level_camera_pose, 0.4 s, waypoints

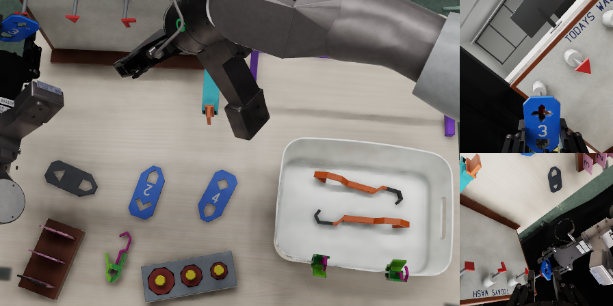R -128 671 325, -59 79 14, -60 -32 -73, 25. L -320 753 412, 5 1 100, 70 71 -4, 44. Camera 975, 0 96 28, 100 0 0
R468668331441579514440468427025 L420688353505501600570571496044

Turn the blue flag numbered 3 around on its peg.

R468668331440579514440468427026 L420688354505501600570571496032
